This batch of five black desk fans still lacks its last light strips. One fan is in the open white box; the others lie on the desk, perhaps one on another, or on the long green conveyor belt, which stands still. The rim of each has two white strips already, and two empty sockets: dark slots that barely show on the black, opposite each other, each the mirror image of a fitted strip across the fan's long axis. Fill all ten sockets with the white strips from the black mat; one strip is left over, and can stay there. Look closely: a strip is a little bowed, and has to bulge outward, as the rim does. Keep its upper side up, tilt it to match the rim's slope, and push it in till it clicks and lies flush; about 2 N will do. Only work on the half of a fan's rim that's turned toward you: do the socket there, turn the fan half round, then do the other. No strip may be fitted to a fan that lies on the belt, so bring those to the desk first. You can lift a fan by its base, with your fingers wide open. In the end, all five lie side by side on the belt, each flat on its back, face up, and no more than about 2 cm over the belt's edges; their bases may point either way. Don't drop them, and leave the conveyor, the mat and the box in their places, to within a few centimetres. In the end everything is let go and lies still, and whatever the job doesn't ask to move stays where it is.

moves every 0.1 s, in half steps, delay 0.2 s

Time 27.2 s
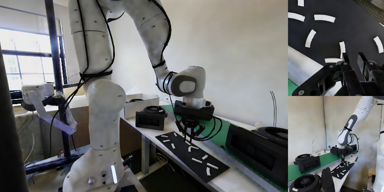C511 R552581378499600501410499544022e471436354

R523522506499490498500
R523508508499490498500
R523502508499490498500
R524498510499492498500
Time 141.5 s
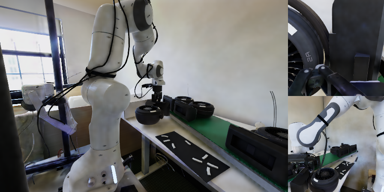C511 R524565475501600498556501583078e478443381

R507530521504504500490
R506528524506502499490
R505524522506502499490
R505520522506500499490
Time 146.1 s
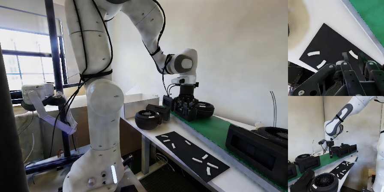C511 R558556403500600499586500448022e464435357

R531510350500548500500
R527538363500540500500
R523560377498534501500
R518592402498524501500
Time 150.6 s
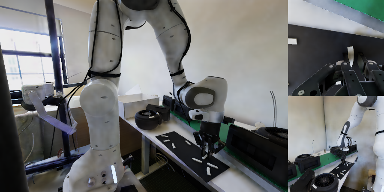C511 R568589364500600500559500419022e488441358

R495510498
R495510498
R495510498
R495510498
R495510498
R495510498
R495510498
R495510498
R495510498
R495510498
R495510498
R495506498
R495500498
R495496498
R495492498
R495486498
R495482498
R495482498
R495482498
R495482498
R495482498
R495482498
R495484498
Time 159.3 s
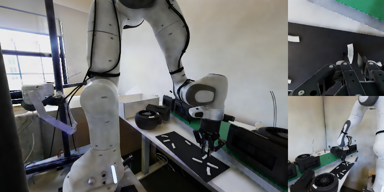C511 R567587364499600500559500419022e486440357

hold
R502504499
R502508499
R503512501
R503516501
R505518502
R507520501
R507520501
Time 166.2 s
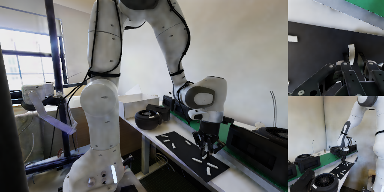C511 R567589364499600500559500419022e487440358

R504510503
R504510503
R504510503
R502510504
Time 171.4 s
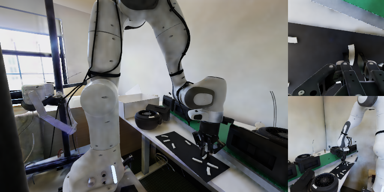C511 R567589364500600500558500418022e487440358

R504508503
R504508503
R504508503
R503508501
R503508501
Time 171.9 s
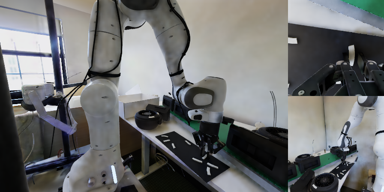C511 R567589364500600500558500418022e487441358

R502506499
R500506500
R500508500
R500508500
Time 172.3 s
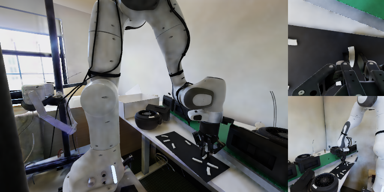C511 R568590364501600500557499418022e488441358

R499508498
R499508498
R499508498
R499508498
R499508498
R499508498
R499508498
R499508498
R499508498
R499508498
R499508498499498503478
R499508498499498503478
R499508498499498503481
R499508498499498503489
R499508498499498503490
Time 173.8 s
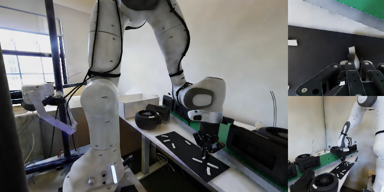C511 R568590364501600500557499418010e487441358

R499508498499498503490
R499508498
R499508498
R499508498
R499508498
R499494498
R499480498
R490460507499484503490
R484440517499472503490
R468422538498446501490
R455410551499424498490
R434414567498400496490
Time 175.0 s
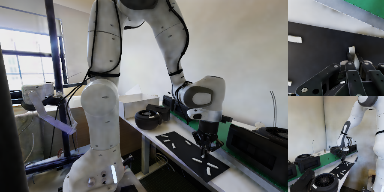C511 R567587367500600500565500424010e484439358

R416422577498384496490
R405430580495374496490
R400434581494370494490
R400436581494368492490
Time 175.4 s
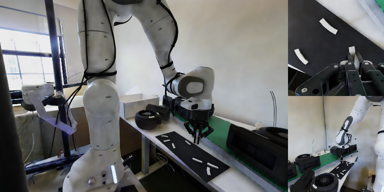C511 R558578380501600501594500467010e472436356

R401436578493368490490
R400438576492368489490
R401438573491368487490
R400440572487370484490
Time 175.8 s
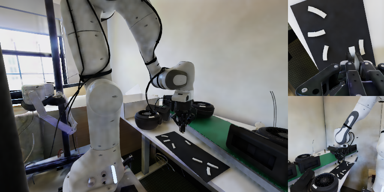C511 R545571396504600501595496532010e459435353

R400440572486370482490
R399440570483370482490
R400440567481370481490
R401444564478370480490
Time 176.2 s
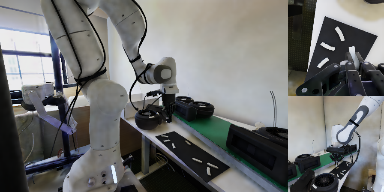C511 R530565411509600501555494584010e448436346

R401448562475372479490
R405458560472374477490
R407466559471374475490
R410474557466374475490
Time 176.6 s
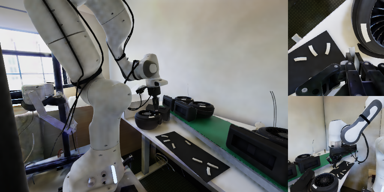C511 R513559424517598501492501600010e443438339

R412480556464376474490
R417484558460378472490
R420484563457378471490
R427490564453386471490e526486545
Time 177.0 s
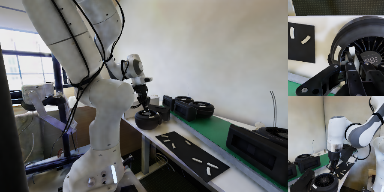C511 R497558434528596501435518574010e443438336

R435496564451394472490e531484563
R453508557458414477490
R467518549465432480490
R491524534474456485490
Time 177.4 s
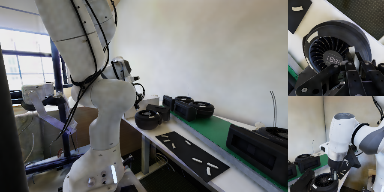C511 R483558443540592502411538524010e446437341

R506524524483474489490
R515516519489484492490
R520510516494490492490
R520498516496492493490
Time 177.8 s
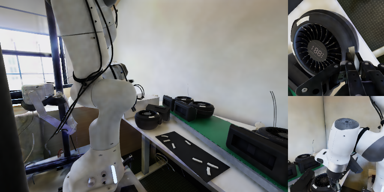C511 R480564445543590499410543505010e449436349

R520492516499494494490
R520488516501496493490
R522486516501496493490
R522484516501496493490
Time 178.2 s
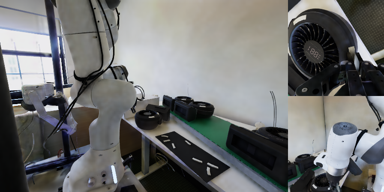C511 R480566445543590498410543503010e450436352

R522484516501496493490
R516488512502498495491
R510492506
R504496503
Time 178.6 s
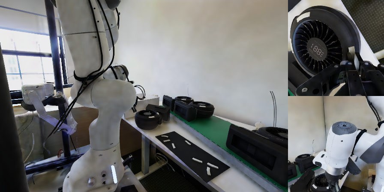C511 R482564447545589499411545502010e450436352

hold
hold
hold
hold
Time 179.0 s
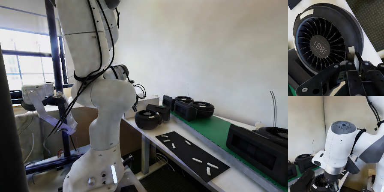C511 R483564447546589500411546502009e450436352

R502502499
R503506501
R503506501
R503506501
R501504502
R499504503
R499504503
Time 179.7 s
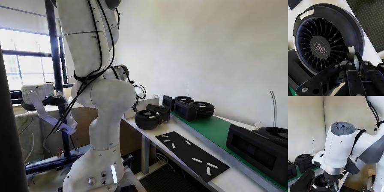C511 R483565447546589499411546502009e450436353

R499504503
R499504503
R499502503
R499504503
hold
R503506501
R504508500
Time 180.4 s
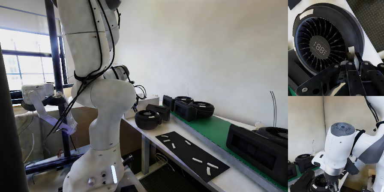C511 R483565447546589499411546502009e450436354

R506510499
R506512499
R507512496
R506514494
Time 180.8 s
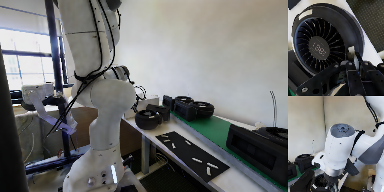C511 R484566447546589499411546502009e451435355

R505514493
R504516491
R506516490
R505514488
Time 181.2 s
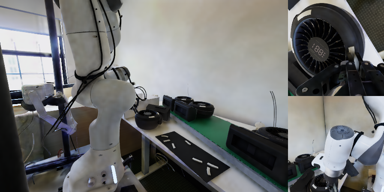C511 R484568447546589499411546503009e451435356

R503512489
R502512487
R502512487
R502512487
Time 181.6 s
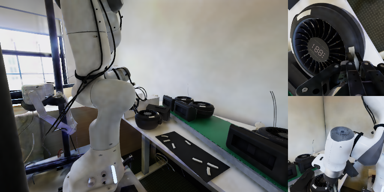C511 R485568447546589499411546503009e451435356

R502512487
R502512487
R502512487
R502512487
R502506495500500500514
R500502500500500500511
R496488502500502500511
R494474501
R503452514505512504500
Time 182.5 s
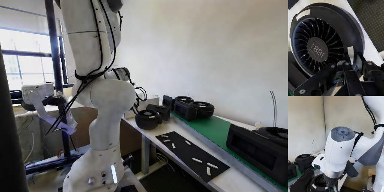C511 R484568448546589500411546503021e451435356

R511434521507520510500
R540428537516540517540
R569430552521556523540
R594452561528580528540
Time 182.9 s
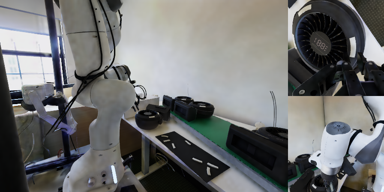C511 R486562453543590501411543514023e452435356

R605474569531598533540
R597496566530612536540
R588508567530618536534
R576512561527624533525
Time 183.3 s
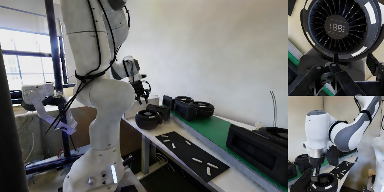C511 R502554462531595501423525559061e456436360

R566510555523626531515
R557506547518628529505
R551502541515628528500
R544502535511626528500
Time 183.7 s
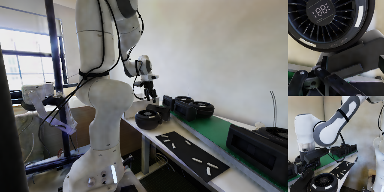C511 R515555470518598501473504596086e465437370

R539502531508622528500
R529512525503604523500
R520522521501588520500
R506532515500558516500
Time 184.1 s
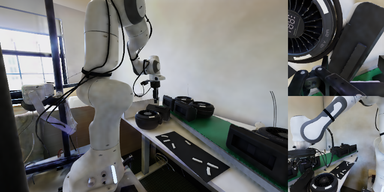C511 R524556474507600501535497594085e471440376

R496536509498536513500
R489524506498520510500
R487512505499510507500
R487500505501506506500
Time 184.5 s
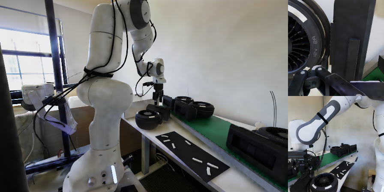C511 R527561475503600499557499582085e475442381

R487494505501504506500
R487494505501502506500
R487494505501502506500
R489496501
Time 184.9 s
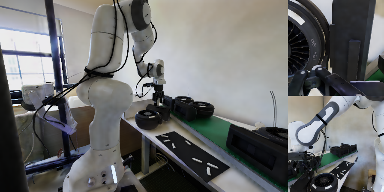C511 R527562476502600499559499581085e476442382

R490496498
R492498498
R494498497
R498498496
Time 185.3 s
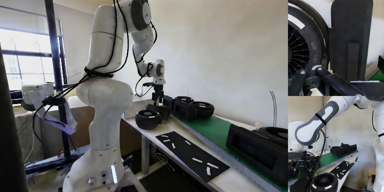C511 R525562476500600500560500580085e476442382

hold
hold
hold
hold
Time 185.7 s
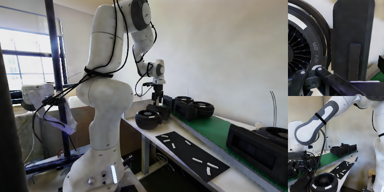C511 R525562476500600499559501581085e476442382

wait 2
R500510500
R502524499
R504540498
R504554498
R504558500
R505556502
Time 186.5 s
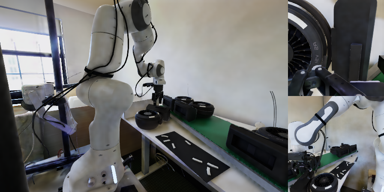C511 R525564476499600498559502581085e477443383

R505546502
R505538502
R504532500
R503528501
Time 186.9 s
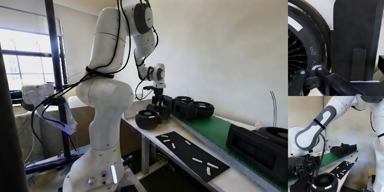C511 R525570476498600498559503581085e478445385

R503526501
R503524501
R504520500
R504516498
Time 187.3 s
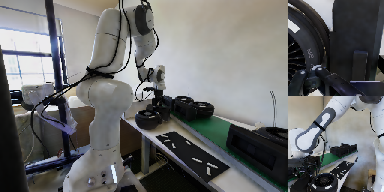C511 R525572476498600498559502581085e479445386

R504514498
R504512498
R504512498
R504512498
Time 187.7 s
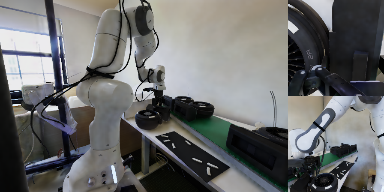C511 R525573476498600499559502581085e479445387

R504508498
R502504499
hold
hold
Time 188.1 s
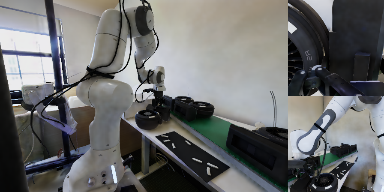C511 R526574476500600499558501581085e480446387

hold
R500498500500502500479
R500498500500502500479
R500498500500502500483
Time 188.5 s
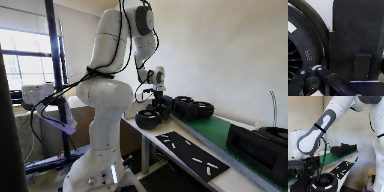C511 R526574476500600499558500581082e480446387

R500498500500502500486
R500498500500502500486
R500498500500502500486
hold
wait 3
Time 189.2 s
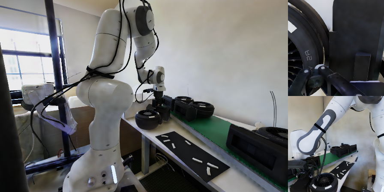C511 R526574476500600499558501581078e480446387

R501484502
R500472504502500499490
R500448504
R501426506
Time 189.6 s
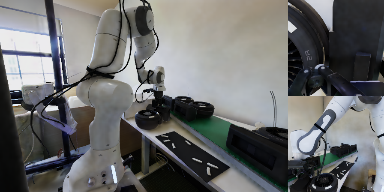C511 R526574476500600499560501580078e479445386

R502398504
R498380501
R498366492500486500490
R496360484500478500490
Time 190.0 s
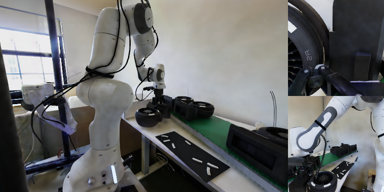C511 R527566477502600500560499580078e477443383

R498364467501454502490
R500370453499436503490
R506374431497414504490
R509376416497400504490
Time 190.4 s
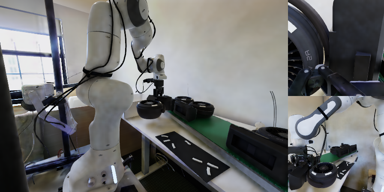C511 R527549474504600500547498588078e471439375

R514376399497390504490
R515376388499384503490
R523390377499380503490
R527402372499380503490
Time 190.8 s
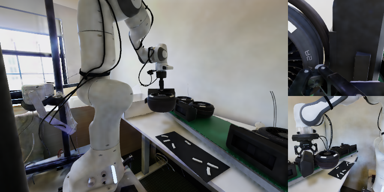C511 R532533462504600499498501600078e465436365

R542428366499380503490
R553448365499378503490
R571466362498378501490
R587476361499378498490
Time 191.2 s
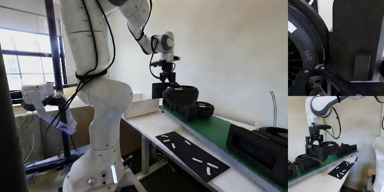C511 R539522443504600500444502583078e460435354

R605480365498382496490
R615480371498386496490
R618478385499396494490
R619474400499404494490
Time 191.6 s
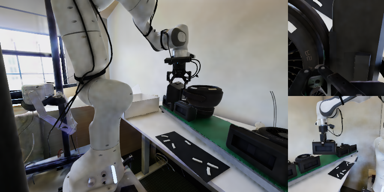C511 R554522422502600501408502539078e460435347

R613470424499416494490
R611470441499428494490
R603478459498440492490
R593484471499450494490
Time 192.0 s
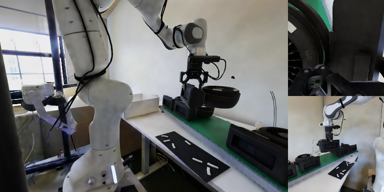C511 R567522406502600503400502500078e463436346

R583500485499460494490
R578512497502468495490
R574532511503478496490
R571548519504484498490
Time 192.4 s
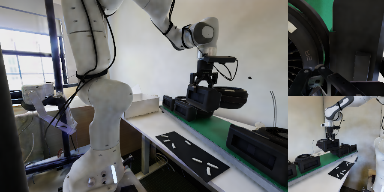C511 R576525400503600501402503481078e468436350

R571558523504488498490
R574564524504490495490
R574566524504490495490
R574564524504492495490
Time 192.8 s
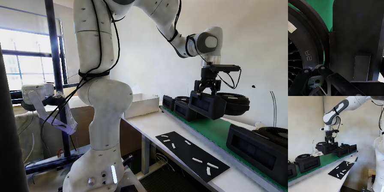C511 R582536402502600500402502478078e475437358

R569558520505492497490
R565554520505492497490
R556542515504492495490
R550532514504492495490
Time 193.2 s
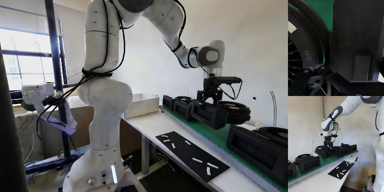C511 R588549403501600500402501478078e482440366

R539520513505492497490
R533512514505492497490
R529504512505492497490
R527500513505492497490
